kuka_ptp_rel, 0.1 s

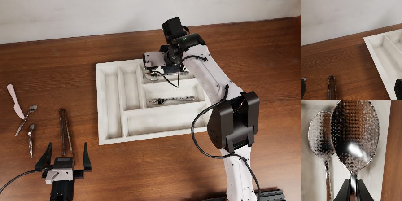R joints 14 141 126 -54 -6 -79, 544 -95 67, 31 18 -93, 95 3 32, 9. L joints 0 1 0 -6 3 13, 244 240 167, 99 -5 -14, -8 -98 -21, 94. Camera 162 9 756, 32 -5 -95, -11 -99 1

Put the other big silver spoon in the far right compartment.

R: PTP_REL {A1 -0.04, A2 0.05, A3 -0.27, A4 0.15, A5 -0.09, A6 -0.03}
R: GRIP(0.0)
